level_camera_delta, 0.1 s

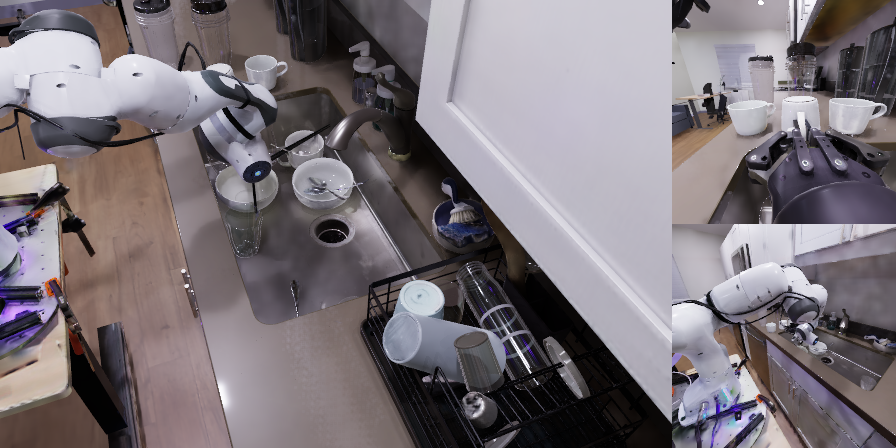R -299 763 1222, -37 -1 93, 93 0 37, 13. Camera 805, 0 72 70, 100 0 0

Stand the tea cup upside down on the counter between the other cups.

R507511510499501500487
